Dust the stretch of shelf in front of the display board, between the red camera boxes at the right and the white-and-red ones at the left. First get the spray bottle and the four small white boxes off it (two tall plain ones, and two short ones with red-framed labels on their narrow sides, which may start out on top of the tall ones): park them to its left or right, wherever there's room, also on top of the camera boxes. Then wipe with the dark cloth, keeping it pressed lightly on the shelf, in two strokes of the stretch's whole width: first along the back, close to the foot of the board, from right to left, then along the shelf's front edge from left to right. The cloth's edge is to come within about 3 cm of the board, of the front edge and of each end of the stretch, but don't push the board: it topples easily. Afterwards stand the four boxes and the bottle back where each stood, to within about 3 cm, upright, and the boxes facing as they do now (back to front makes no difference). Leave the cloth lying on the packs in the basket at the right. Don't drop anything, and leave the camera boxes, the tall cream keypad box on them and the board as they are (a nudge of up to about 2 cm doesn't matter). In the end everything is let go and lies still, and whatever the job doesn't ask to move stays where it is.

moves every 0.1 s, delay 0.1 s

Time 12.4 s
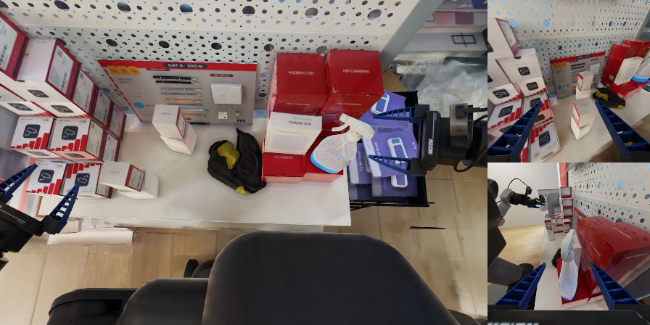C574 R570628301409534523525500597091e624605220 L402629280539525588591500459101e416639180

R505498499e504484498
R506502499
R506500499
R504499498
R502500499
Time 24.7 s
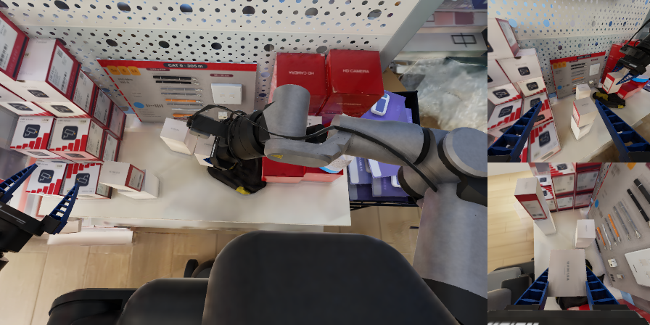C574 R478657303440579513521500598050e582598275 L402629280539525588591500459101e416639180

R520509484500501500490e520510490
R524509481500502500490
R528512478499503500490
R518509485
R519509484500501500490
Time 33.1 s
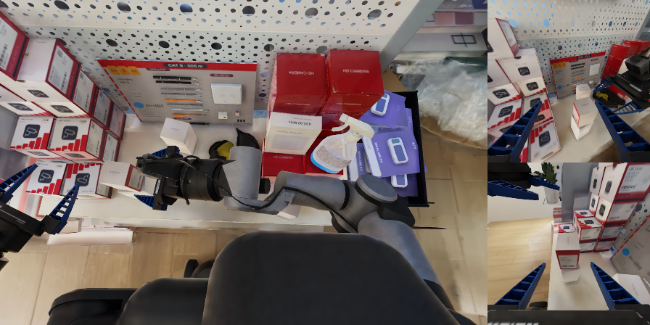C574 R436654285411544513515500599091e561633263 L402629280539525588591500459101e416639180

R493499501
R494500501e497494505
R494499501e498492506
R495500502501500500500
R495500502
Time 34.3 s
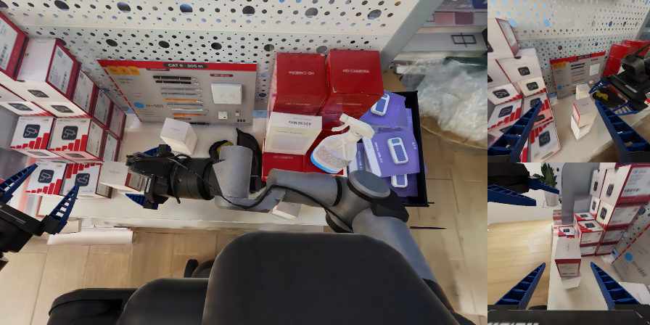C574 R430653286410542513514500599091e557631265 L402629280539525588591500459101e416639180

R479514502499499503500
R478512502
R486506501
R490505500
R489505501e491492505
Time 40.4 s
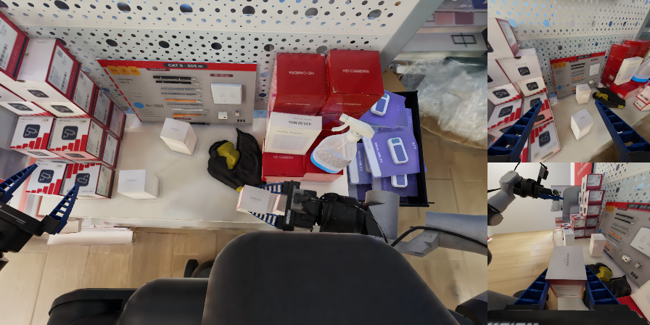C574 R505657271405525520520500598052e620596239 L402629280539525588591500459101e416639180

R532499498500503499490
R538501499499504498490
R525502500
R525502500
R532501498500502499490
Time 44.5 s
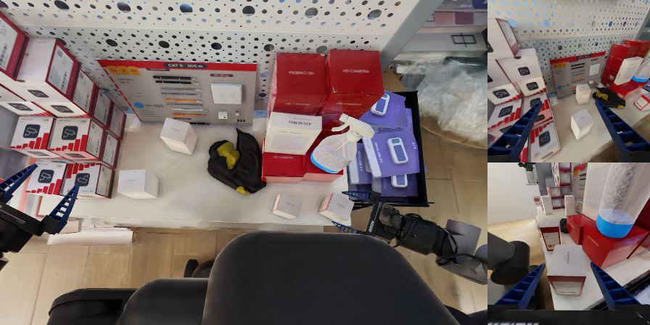C574 R571690269415537539542500591091e625601224 L402629280539525588591500459101e416639180

R514495493
R512496494
R510497495
R507497496
R506497496
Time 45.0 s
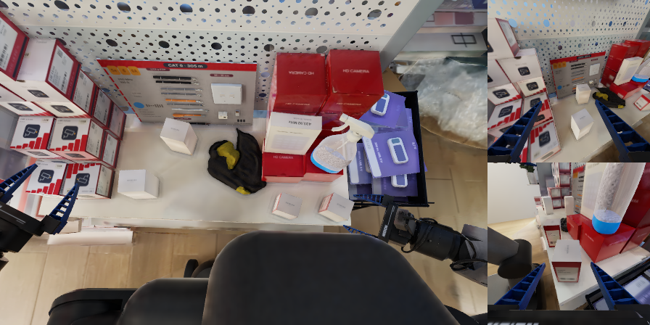C574 R578688267416537539542500591091e625598223 L402629280539525588591500459101e416639180

R505498496
R505498496
R505498497
R505498497
R504499497
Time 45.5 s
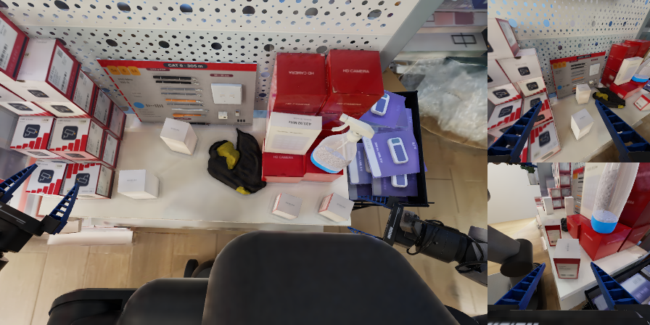C574 R580687266416537539542500591091e626598222 L402629280539525588591500459101e416639180

R502500498
hold
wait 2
L502500502500501500500e498500501
L507501507500505501500e493499505
L515503515501510502500e485497510
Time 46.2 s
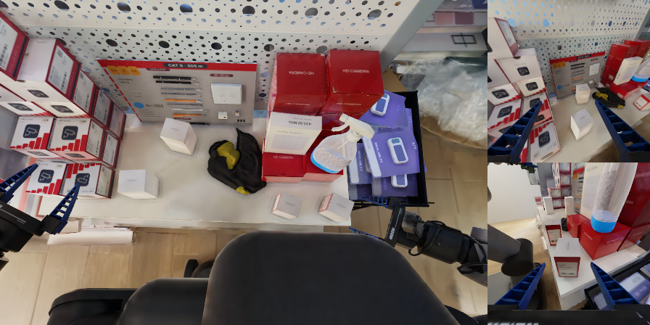C574 R581687265416537539542500591091e626597222 L403629281541526588591501458101e415639181

L523505521501514503500e479495515
L529507524500518504500e474492520
L534510525499521505500e470489525
L538515524498522506500e468485528
L539519521497523507500e468481530
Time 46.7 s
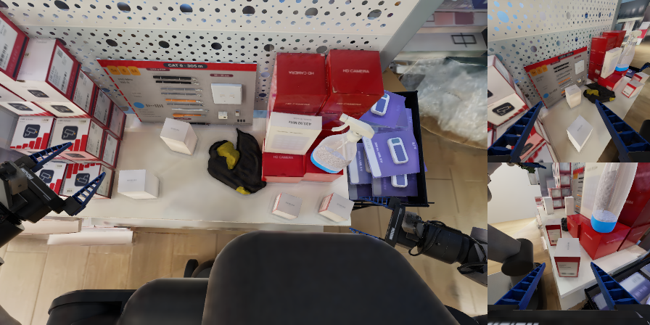C574 R580687265416537539542500591091e626597222 L417633292563530572574507433101e403635191

L537525516496524509500e468477534
L532530511495524510500e470473535
L526534505493522512500e473470535
L516537499492520513500e477467533
L505538494492519514500e480465531
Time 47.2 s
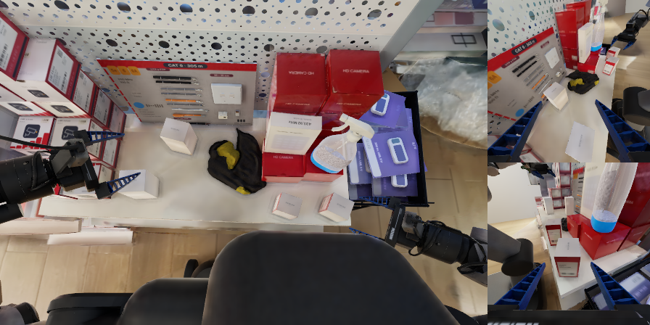C574 R580687265416537539542500591091e626597222 L433650297579551535534511407101e388620209

L493537490492516515500e484463528
L483534488492513516500e487463523
L475530487492510515500e491465520
L471524487493508514500e494468516
L469519487494506513500e496472513
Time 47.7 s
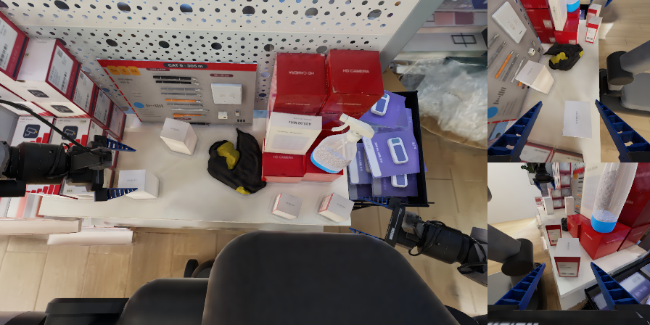C574 R580687265416537539542500591091e626597222 L426666291568572511512505401101e382604220

L471513489496505511500e498476509
L477507492497503508500e499482506
L486503495498501505500e500490504
L495501499e500496502
hold
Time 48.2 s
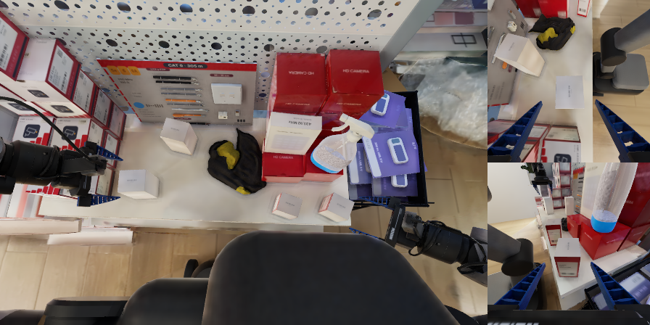C574 R580687265416537539542500591091e626597222 L415671287557582503505500400101e381594224

hold
hold
hold
L502505501
L504510501500501500500
L506512500
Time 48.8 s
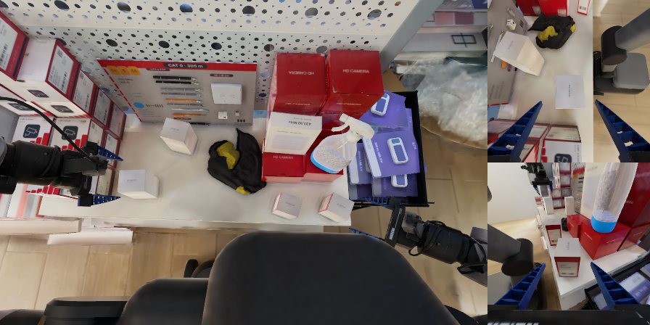C574 R580687265416537539542500591091e626597222 L415672288557582503505500400101e381594224

L507511500500502499500
L507511500e501501506
L507512501e501499506
L506511500
L507511500
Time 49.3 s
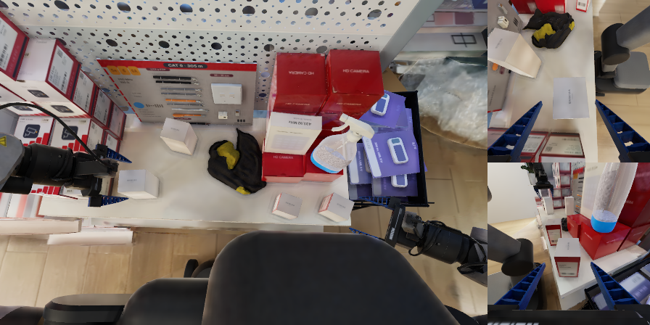C574 R580687265416537539542500591091e626597222 L418678288557582502503500400101e381597226

L508511500
L508510500
L505507500
L505506500
L505507500
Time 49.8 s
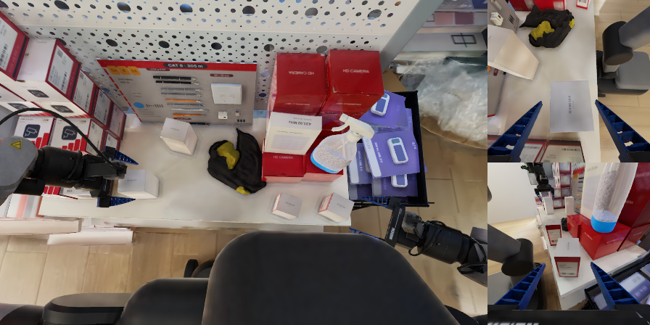C574 R580687265416537539542500591091e626597222 L421683288557582502503500400101e382600227

L506507500500501500500
L504504500
L502501500
L501501499500500500460e500496502
L501501499499500500460
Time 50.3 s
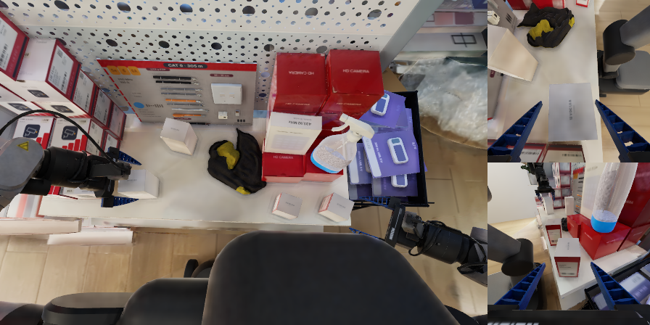C574 R580687265416537539542500591091e626597222 L422685288557582502502501400094e382601227

L501500499499500500460
L501499501500500500472
L500500501500500500480
L500500500500500500483
L501500500500500500483
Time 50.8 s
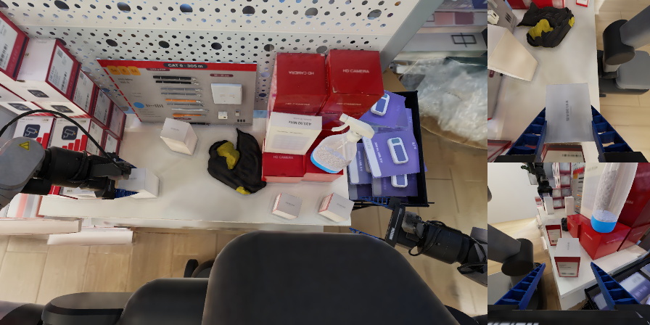C574 R580687265416537539542500591091e626597222 L422685288557582501502500400058e382601228

L501500500500500500483
L500495499
L500490500
L499487500
L499487499
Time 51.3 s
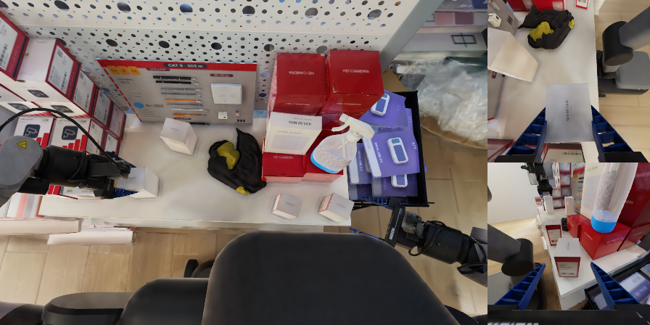C574 R580687265416537539542500591091e626597222 L422682288557582501502500400058e382599228

L499488499
L500488500
L500493500
L500498500
hold
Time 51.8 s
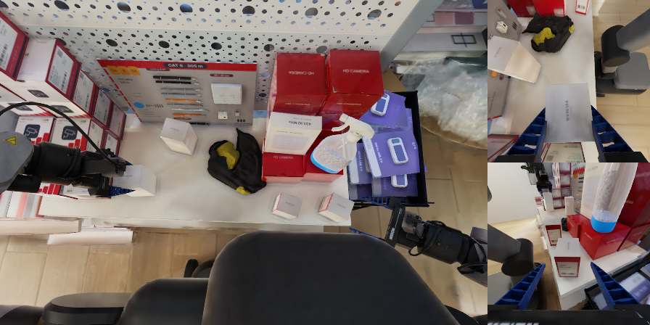C574 R580687265416537539542500591091e626597222 L422677288557582501502500400058e381595227

hold
L501500499500499499490e500501498
L502498500499496498490e500503495
L505496502499492497490e499505491
L505494504499488496490e499507486
L503492504498485495490e499509482
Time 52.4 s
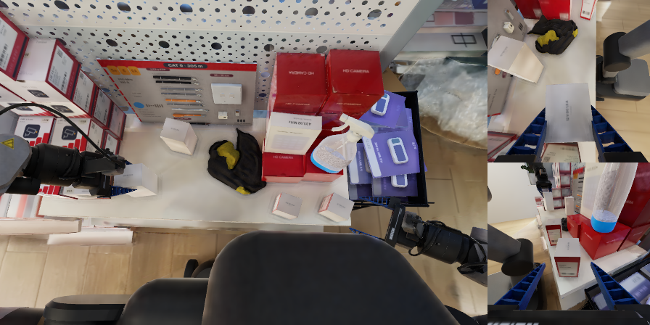C574 R580687265416537539542500591091e626597222 L424676289559580505510499401058e381596224

L499488504498482495490e499509477
L493485504498479495490e500507472
L486483503499478496490e501504469
L480482501499477497490e502502467
L475480499498476497490e503499466
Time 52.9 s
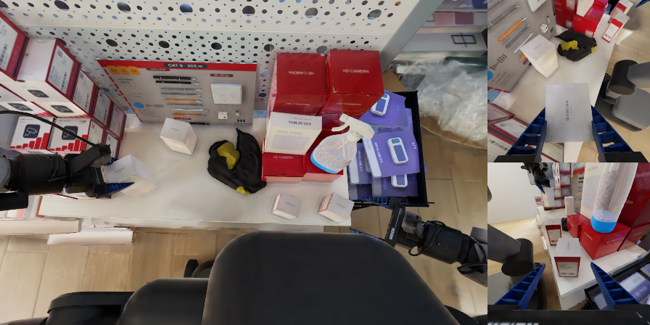C574 R580687265416537539542500591091e626597222 L421668291561576524545492411058e381600212

L471479498499476498490e504496467
L469479496499478499490e505494469
L470480494499481500490e506493473
L474482494500484501490e506492477
L480486495500488501490e505493482
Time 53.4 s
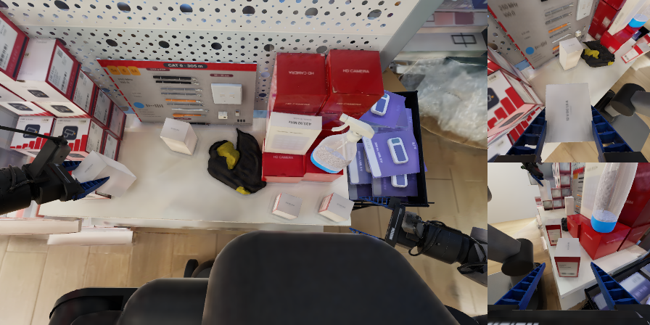C574 R580687265416537539542500591091e626597222 L407657290550575544575488435058e383598197

L487492496500493501490e503496490
L494497498e501498496
L498500499
hold
hold
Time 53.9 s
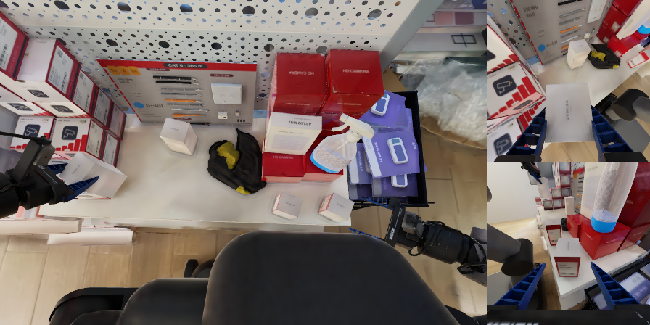C574 R580687265416537539542500591091e626597222 L403655289545575548581488442058e384595193

hold
L475502505498493505490e498492502
L433502512496481513490e496478507
L424499513497479515490e496475508
L460498505499490508490e498486504
L491500500
L500500500
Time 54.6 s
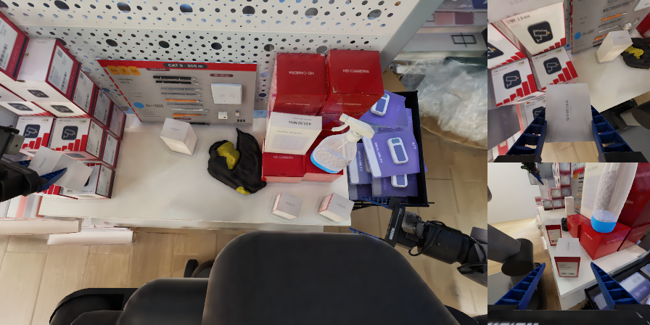C574 R580687265416537539542500591091e626597222 L380655293522582553592500462058e383589195

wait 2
L500504501
L500509501
L500511500
L500511500
L500510501
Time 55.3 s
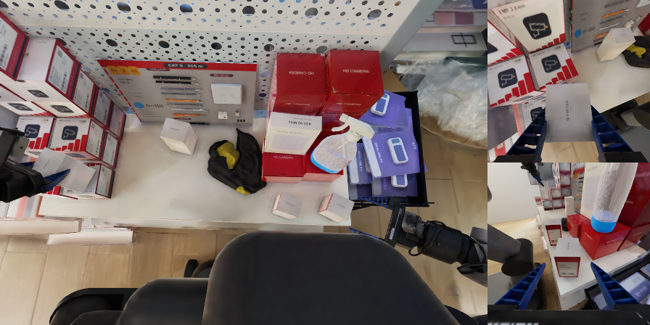C574 R580687265416537539542500591091e626597222 L380658293522582553592500462058e383589195

L500508500
L499504501
hold
L499500501500500500540
L500500501500500500540
